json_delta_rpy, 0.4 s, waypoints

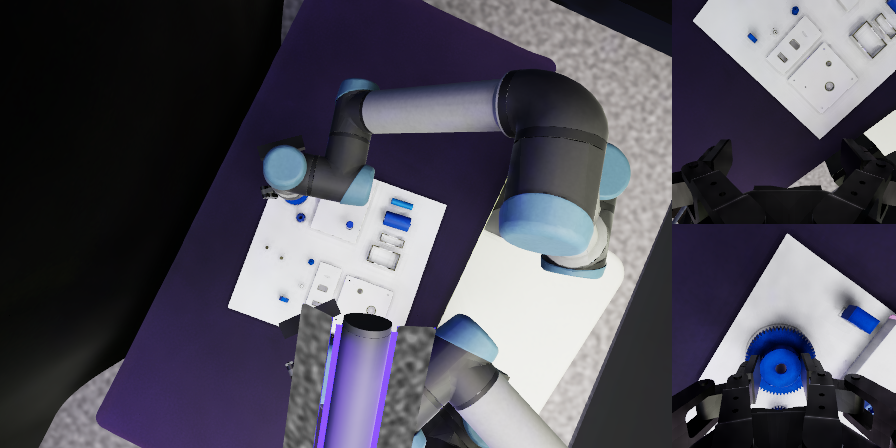R 531 6 41, 0 0 -100, -77 -64 0, 31. L 326 258 306, -3 2 -100, -66 -75 0, 85. Camera 373 134 1343, 3 -7 -100, -91 -42 0

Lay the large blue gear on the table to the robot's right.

{"right": {"position": {"x": -0.1, "y": -0.3, "z": 51.4}, "rotation": {"roll": 0.0, "pitch": -0.1, "yaw": -0.1}, "grip": 0.00}, "left": {"position": {"x": -0.1, "y": 0.0, "z": -0.2}}}
